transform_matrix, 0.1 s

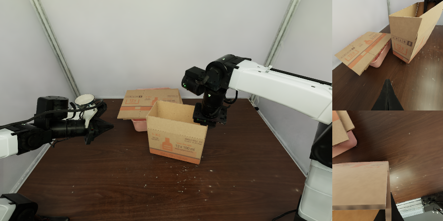R 274 -152 186, 18 -7 -98, -27 -96 1, 2. L 284 208 172, 53 -73 -44, -84 -52 -14, 0. Camera -113 -14 582, 77 2 -64, 2 -100 0
right matrix: 0.944 -0.275 0.184 0.274 -0.267 -0.961 -0.066 -0.152 0.195 0.013 -0.981 0.186; gripper: 0.002
left matrix: 0.126 -0.841 0.527 0.284 -0.448 -0.522 -0.726 0.208 0.885 -0.145 -0.443 0.172; gripper: 0.000

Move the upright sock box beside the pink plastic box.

right matrix: 0.868 -0.458 0.191 0.253 -0.444 -0.889 -0.114 -0.187 0.222 0.014 -0.975 0.196; gripper: 0.000
left matrix: 0.202 -0.881 0.428 0.304 -0.394 -0.473 -0.788 0.211 0.897 -0.009 -0.442 0.176
